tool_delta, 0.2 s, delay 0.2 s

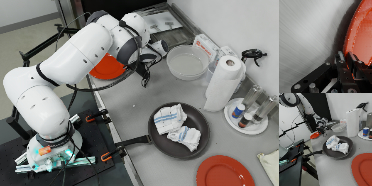R -89 1037 946, -65 73 20, -70 -68 22, 8. Camera 1064, 0 81 59, 100 0 0

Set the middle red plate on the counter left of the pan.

R501542453476500500492
